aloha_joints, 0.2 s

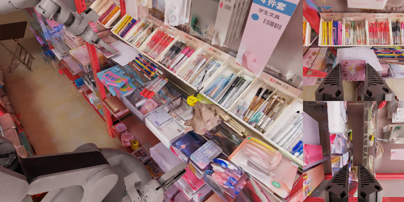R joints -109 -12 6 -89 -77 5 -38, 425 -343 125, 100 -3 0, 0 0 100, 37. L joints 75 75 -7 -128 -120 47 57, 530 316 290, 64 -1 -77, -2 -100 0, 99. Camera 110 -563 840, 44 56 -70, 78 -63 -1
[1.309, 1.309, -0.115, -2.240, -2.094, 0.823, 0.992, 0.83, -1.896, -0.214, 0.103, -1.550, -1.341, 0.081, -0.671, 0.30]

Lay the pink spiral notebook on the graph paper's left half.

[1.085, 1.325, 0.076, -2.135, -2.117, 0.825, 0.996, 0.79, -1.896, -0.214, 0.103, -1.550, -1.341, 0.081, -0.671, 0.31]
